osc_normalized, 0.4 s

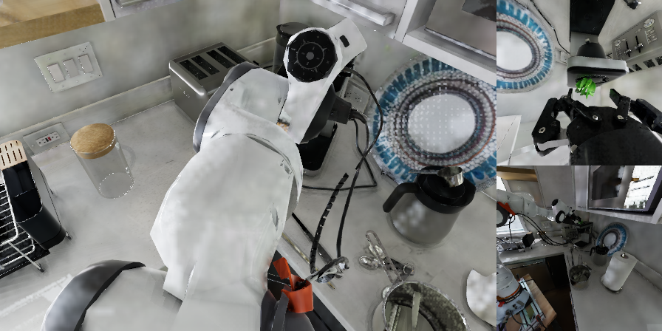R 787 24 391, 84 5 -54, -5 100 1, 87. Camera 92 -54 802, 62 23 -75, 35 -94 0

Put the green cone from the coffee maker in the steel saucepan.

[0.177, 0.003, -0.109, 0.000, 0.000, 0.000, -1.00]
